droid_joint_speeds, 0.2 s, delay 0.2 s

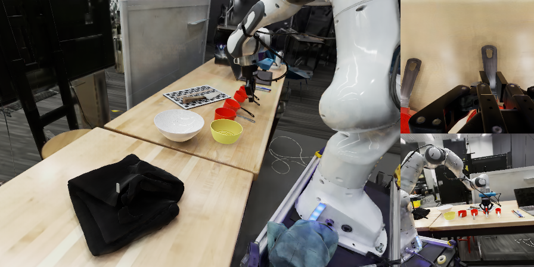R joints -31 33 -10 -100 -8 123 -49, 448 -427 34, -27 -5 -96, -24 97 1, 15. Camera 35 587 469, 48 -70 -53, -79 -61 8

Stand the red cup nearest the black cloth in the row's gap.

[0.01, 0.00, -0.01, 0.00, 0.00, 0.00, -0.02, 0.55]
